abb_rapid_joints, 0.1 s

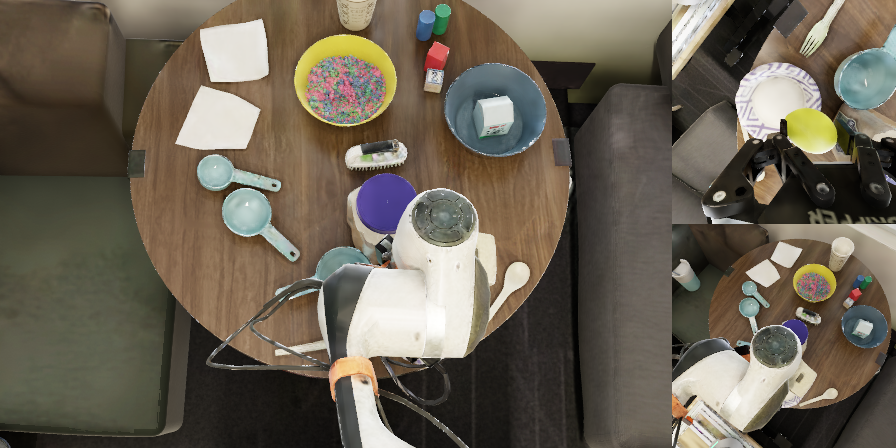R joints -3 -30 5 -139 2 110 46, 391 15 136, -1 0 -100, 69 72 -1, 57. Camera 147 117 1219, 30 1 -95, 4 -100 0
MoveAbsJ [-3.1,-29.6,5.0,-139.5,1.8,109.5,46.0], vmax, fine, tool0;
g_MoveTo 56.7;

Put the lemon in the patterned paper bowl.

MoveAbsJ [-4.7,-31.6,2.8,-143.8,1.1,111.5,44.1], vmax, fine, tool0;
g_MoveTo 16.9;
